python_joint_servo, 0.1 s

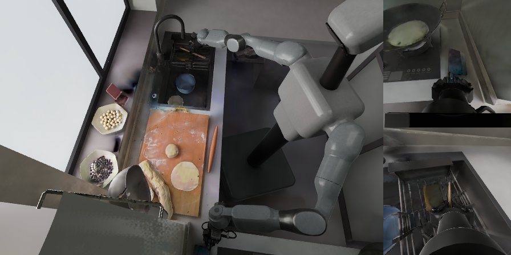R joints -17 32 -102 5 144 -28 -15, 350 -923 148, 23 -44 -87, -66 -73 20, 10. L joints -7 -43 63 -62 -144 -4 -66, 594 483 218, 21 45 -87, 90 -43 0, 29. Camera 660 370 1468, -10 -41 -90, -97 24 0
right.servo_j([-0.289, 0.560, -1.776, 0.090, 2.517, -0.493, -0.261])
right.gripper.move(0.010)
left.servo_j([-0.126, -0.746, 1.102, -1.091, -2.508, -0.071, -1.147])
left.gripper.move(0.029)

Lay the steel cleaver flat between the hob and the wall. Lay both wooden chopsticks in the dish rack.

right.servo_j([-0.353, 0.603, -1.754, 0.008, 2.538, -0.507, -0.272])
right.gripper.move(0.024)
left.servo_j([-0.115, -0.754, 1.103, -1.069, -2.506, -0.068, -1.131])
left.gripper.move(0.050)
